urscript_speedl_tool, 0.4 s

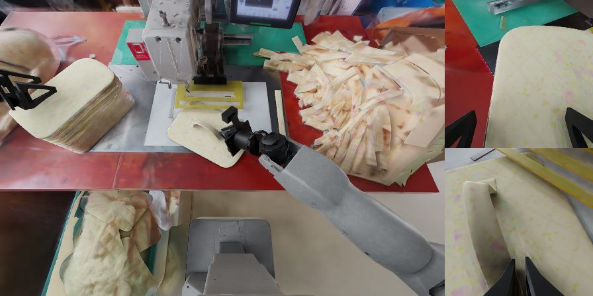R 3 493 240, -61 59 52, 69 8 72, 9. L -524 367 333, 49 53 69, 84 -8 -54, 83. Camera 516, 0 94 35, 100 0 0

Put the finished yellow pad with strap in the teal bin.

speedl(in_tool([-0.041, -0.127, -0.037, 0.31, -0.03, -0.24]), a=5) # right
rq_move(227) # right
speedl(in_tool([-0.001, 0.012, 0.000, 0.00, 0.00, 0.00]), a=5) # left
rq_move(21) # left
